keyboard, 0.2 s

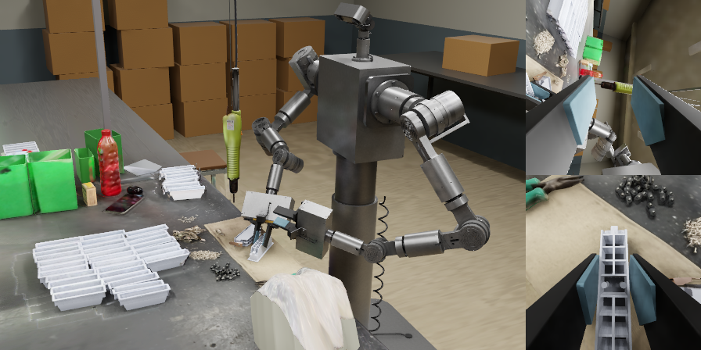R -8 828 1666, -22 79 -57, -93 1 37, 26. L 46 686 1538, -87 -17 47, 2 -95 -31, 34. Camera 871, 0 34 94, 100 0 0

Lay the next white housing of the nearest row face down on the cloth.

R> r2 x7 L> x1
